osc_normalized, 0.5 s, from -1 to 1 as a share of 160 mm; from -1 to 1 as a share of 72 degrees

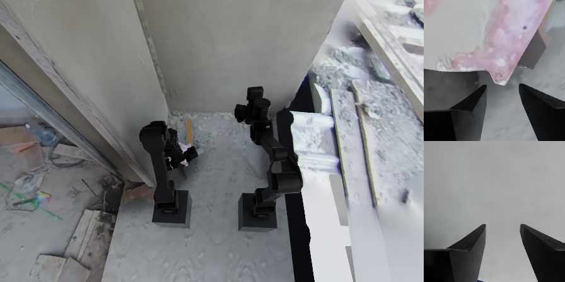R 455 -141 372, 97 11 -23, 23 6 97, 38. L 245 166 51, -2 -29 -96, 40 -88 26, 36. Camera -175 0 1121, 47 3 -88, 5 -100 -1

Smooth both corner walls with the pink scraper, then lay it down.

[0.000, 0.000, 0.000, 0.000, 0.000, 0.000, 0.11, 0.024, -0.008, -0.080, -0.002, -0.001, 0.002, 0.18]
